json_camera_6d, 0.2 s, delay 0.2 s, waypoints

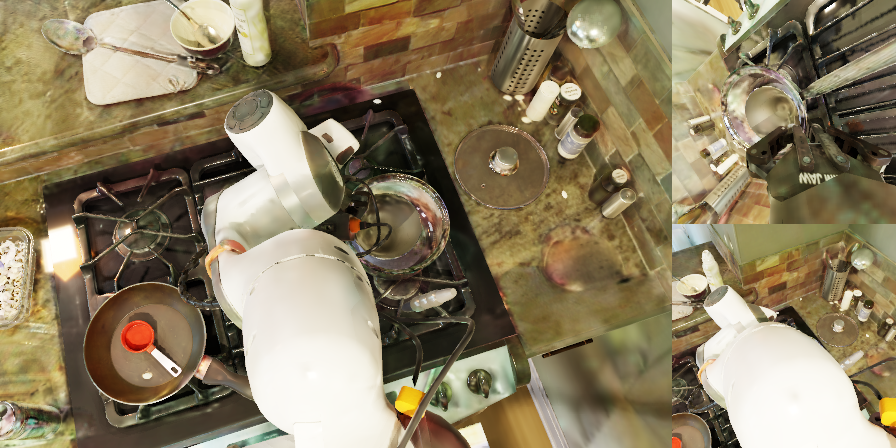R 20 -6 975, 36 37 86, -93 5 37, 12. Camera 1041, 0 -36 -93
{"arm": {"position": [0.020, -0.006, 0.975], "rotation": [-0.095, 0.930, -0.356, -0.927, 0.048, 0.372], "gripper": 0.012}}

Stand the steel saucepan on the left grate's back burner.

{"arm": {"position": [0.018, -0.015, 0.960], "rotation": [-0.093, 0.927, -0.364, -0.928, 0.051, 0.368], "gripper": 0.000}}
